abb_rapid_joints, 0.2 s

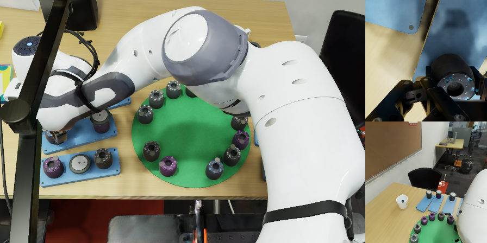R joints 5 85 49 -78 -67 132 -55, 473 486 32, -6 8 -99, -81 -59 0, 52. Camera -12 202 877, 53 -10 -84, -5 -100 9
MoveAbsJ [5.4,84.7,49.1,-78.4,-67.3,132.3,-55.1], vmax, fine, tool0;
g_MoveTo 52.3;

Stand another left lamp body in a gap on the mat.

MoveAbsJ [4.3,83.2,49.4,-80.8,-67.4,132.3,-54.2], vmax, fine, tool0;
g_MoveTo 13.1;
